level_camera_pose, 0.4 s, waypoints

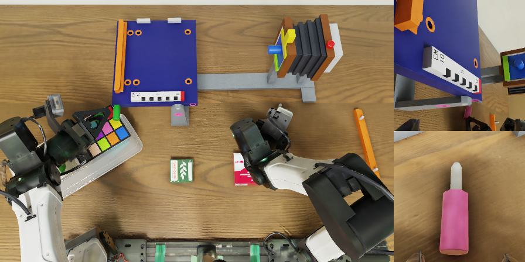R 216 858 312, 40 59 70, 88 -2 -47, 38. L -206 687 271, 62 30 73, 44 -90 -1, 46. Camera 890, 1 94 33, 100 -1 0
R554715328540559570588498453038 L449672318562530573544410499046

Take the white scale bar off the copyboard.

R559703318532562572591500459044 L455669320570535563557420482046
